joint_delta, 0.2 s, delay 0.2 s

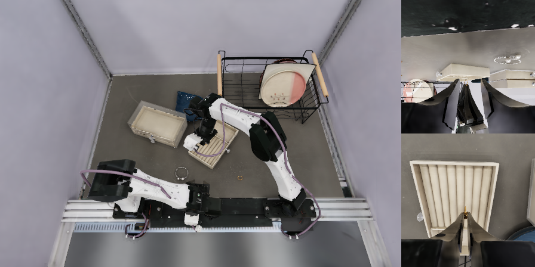R joints 46 128 110 -74 -21 -100, 279 23 65, -32 22 -92, 58 82 0, 7. L joints -95 90 47 -47 -27 92, 89 54 60, 44 -4 -90, 11 99 1, 37. Camera -160 18 946, 48 3 -88, 0 -100 -3

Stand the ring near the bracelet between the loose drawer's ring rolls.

R497495490506509496493 L500500500500500500501
